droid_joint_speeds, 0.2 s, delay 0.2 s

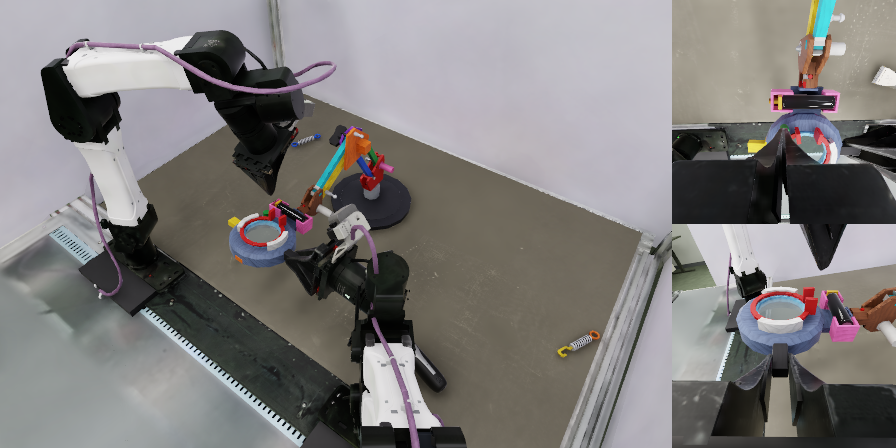R joints 36 41 4 43 -51 13, 105 -59 188, 4 100 7, 99 -3 -15, 16. L joints -61 92 100 -85 -19 -61, 174 54 243, 38 -4 -92, 4 -100 6, 0. Camera -230 -399 776, 54 42 -73, 60 -80 -1

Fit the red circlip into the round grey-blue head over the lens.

[0.00, 0.00, 0.00, 0.00, 0.00, 0.00, 1.00, -0.01, -0.01, -0.10, 0.06, 0.00, -0.03, 1.00]
